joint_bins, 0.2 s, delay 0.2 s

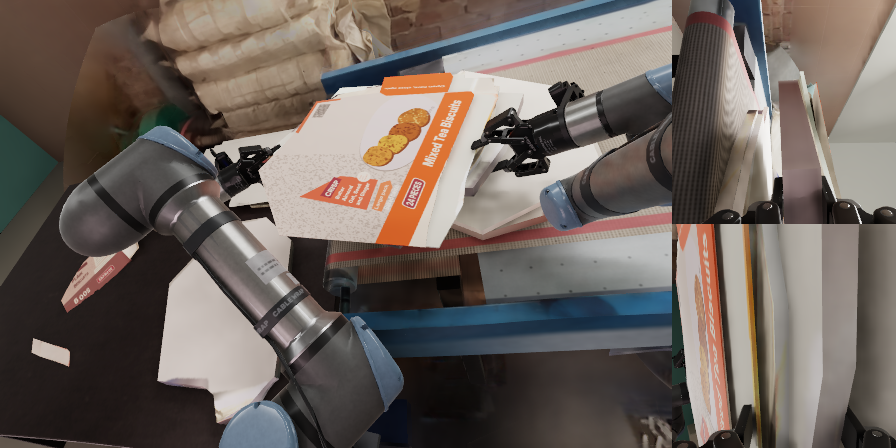R joints -61 -132 -105 15 135 64, 595 84 304, 12 88 -47, -17 -45 -88, 62. L joints -34 -148 -62 -150 18 90, 669 601 297, 62 -79 0, 0 0 100, 26. Camera -7 5 899, 53 44 -73, 26 -90 -35

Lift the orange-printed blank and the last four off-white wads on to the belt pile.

125 129 127 128 129 127 76 124 127 130 127 127 129 0
